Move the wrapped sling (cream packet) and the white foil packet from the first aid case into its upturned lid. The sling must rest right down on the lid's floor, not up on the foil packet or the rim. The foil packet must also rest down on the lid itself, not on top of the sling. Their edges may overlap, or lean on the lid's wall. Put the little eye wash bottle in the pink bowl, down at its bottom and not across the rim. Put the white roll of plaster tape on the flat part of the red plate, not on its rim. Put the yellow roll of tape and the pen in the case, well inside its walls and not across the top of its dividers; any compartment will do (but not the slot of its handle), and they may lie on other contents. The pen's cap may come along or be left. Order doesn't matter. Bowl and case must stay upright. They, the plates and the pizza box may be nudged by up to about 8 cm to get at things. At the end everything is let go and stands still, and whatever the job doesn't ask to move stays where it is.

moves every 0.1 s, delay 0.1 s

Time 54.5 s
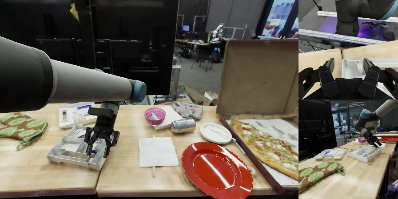C528 R453615345488564424401500516058

R489498505500500503463
R488498506500500503490
R487499506500500503476
R490499505500500503491
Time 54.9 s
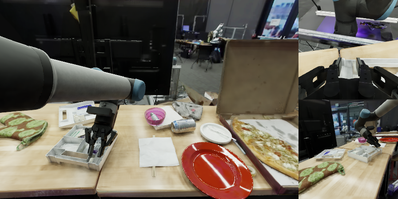C528 R450615347487564425401498516022

R493502504501500507500
R496505503501499512500
R498508502501499513500
R500509502501499512500
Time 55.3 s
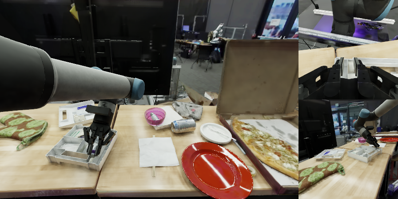C528 R448615348483564425402492516021

R501510501501500511500
R501509500501500508500
R501509500500500506500
R501509499500500503500
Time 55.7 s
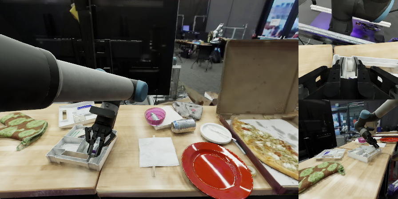C528 R448616348479564426402485515021

R501508499
R501508499
R500507499
R499506498
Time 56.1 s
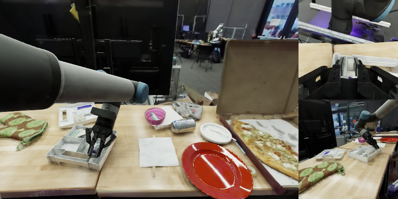C528 R448618348478564426403483515021

R498506498
R498505498
R499506497
R499506497
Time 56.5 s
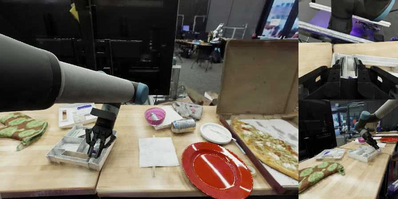C528 R448618348478564426403483515021

R499506496
R500505497
R500505496
R500505496
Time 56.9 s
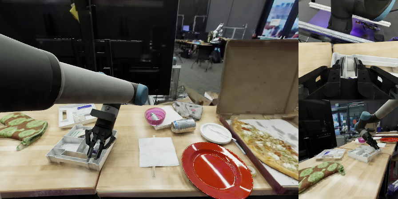C528 R448619347478564426403483515021

R500505496
R500505496
R500504497
R501503497
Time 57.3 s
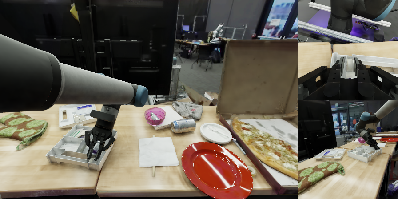C528 R447620347477563426403483515021

R501502498
R501502498
R501501499
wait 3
R502500499
R504499498
R505497499498500492500
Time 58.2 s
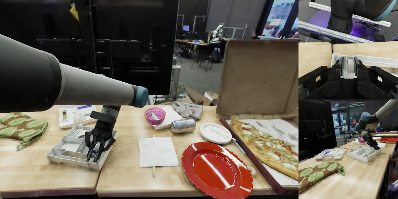C528 R448620346477563426403483515021

R504496499497500485500
R503494500496500477500
R502493501496500472500
R501493502495500469500
